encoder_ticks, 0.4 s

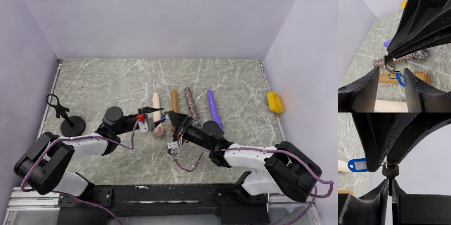R joints 46 75 19 51 -15 -88, 262 -24 200, 49 87 -7, 8 3 100, 6. L joints -34 82 27 55 38 31, 271 9 192, 30 -95 0, -82 -25 -51, 37. Camera -181 9 964, 51 -3 -86, -2 -100 3
2568,2897,2269,2624,1874,1048,6,1657,2983,2352,2670,2479,2403,37

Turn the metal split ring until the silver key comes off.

2568,2897,2269,2623,1874,1048,0,1647,2969,2331,2668,2455,2433,37
